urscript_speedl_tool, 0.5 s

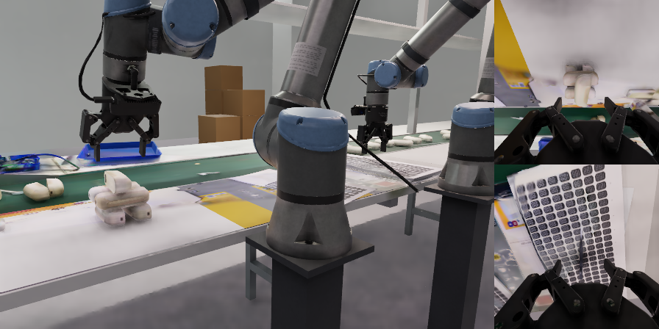R 459 218 1274, 0 100 -1, 89 0 45, 87. L -265 135 733, -20 94 27, -81 0 -58, 87. Camera 275, 0 20 98, 100 0 0

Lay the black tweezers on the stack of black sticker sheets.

speedl(in_tool([0.000, -0.001, -0.048, 0.00, 0.00, 0.00]), a=5) # right
rq_move(0) # right
speedl(in_tool([0.000, 0.000, 0.000, 0.00, 0.00, 0.00]), a=5) # left
rq_move(0) # left
